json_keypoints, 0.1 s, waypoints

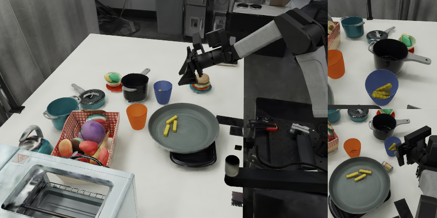R 504 -234 116, 91 15 -38, 16 -99 -1, 73. Camera 346 705 742, 18 -75 -64, -97 -23 -1
{"arm": {"points": [394.9, -251.9, 162.2, 496.8, -187.9, 116.6, 511.7, -279.4, 115.8]}}

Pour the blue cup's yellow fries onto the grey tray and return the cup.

{"arm": {"points": [417.5, -244.4, 122.8, 519.3, -180.8, 76.5, 533.9, -272.3, 75.6]}}
